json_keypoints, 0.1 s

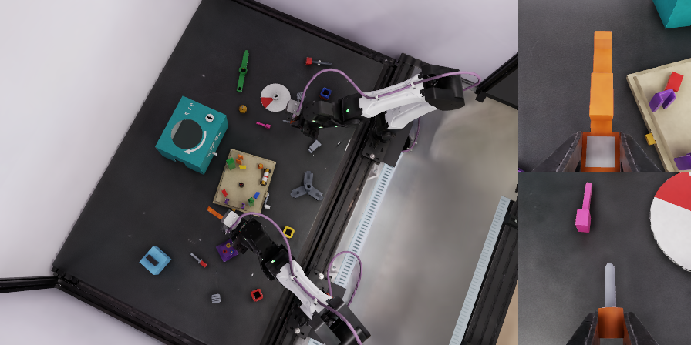R 279 -198 55, 62 11 -78, 17 -98 1, 12. L 322 195 85, 78 -15 -61, -17 -99 2, 19. Camera 192 275 1369, 9 -20 -98, -90 -43 0
{"right": {"points": [204.7, -210.6, 147.8, 276.5, -182.1, 54.6, 282.1, -213.7, 54.8]}, "left": {"points": [228.0, 212.7, 157.8, 318.3, 175.8, 85.2, 325.0, 214.6, 84.6]}}

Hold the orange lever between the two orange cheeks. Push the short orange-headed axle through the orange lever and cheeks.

{"right": {"points": [210.3, -210.9, 160.2, 277.5, -184.6, 63.8, 282.8, -203.8, 64.3]}, "left": {"points": [223.8, 204.5, 190.9, 313.9, 184.0, 113.7, 316.1, 203.8, 113.6]}}
